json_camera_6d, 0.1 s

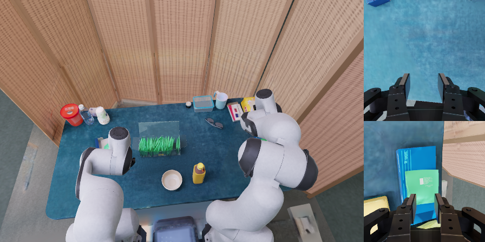R 489 45 1228, 36 52 78, 93 -29 -24, 24. L -304 233 1078, -20 57 79, 97 1 23, 36. Camera 1228, 2 -57 -82
{"right": {"position": [0.489, 0.045, 1.228], "rotation": [-0.101, -0.805, 0.584, 0.928, -0.287, -0.236], "gripper": 0.024}, "left": {"position": [-0.304, 0.233, 1.078], "rotation": [-0.126, -0.819, 0.560, 0.972, 0.011, 0.234], "gripper": 0.036}}

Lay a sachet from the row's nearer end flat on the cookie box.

{"done": true}
